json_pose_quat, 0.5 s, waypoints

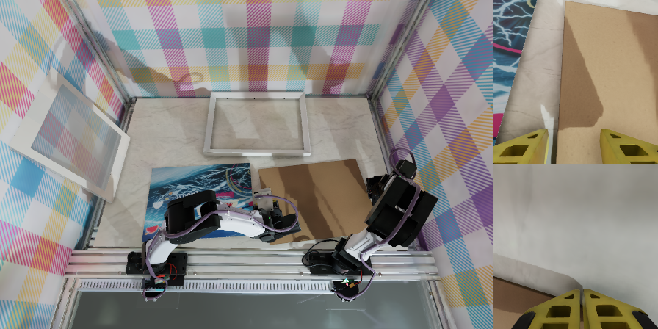R 264 -465 13, 41 -4 -91, -91 -10 -40, 0. L 210 -69 16, 79 -1 -62, 12 -98 16, 35. Camera -167 -23 960, 50 3 -86, 0 -100 -3
{"right": {"position": [0.264, -0.465, 0.013], "rotation": [0.125, -0.722, 0.660, -0.168], "gripper": 0.000}, "left": {"position": [0.210, -0.069, 0.016], "rotation": [0.047, 0.895, 0.090, 0.434], "gripper": 0.035}}

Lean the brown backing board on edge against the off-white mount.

{"right": {"position": [0.245, -0.441, 0.001], "rotation": [0.118, -0.729, 0.664, -0.119]}, "left": {"position": [0.210, -0.081, 0.014], "rotation": [0.050, 0.902, 0.088, 0.421], "gripper": 0.036}}
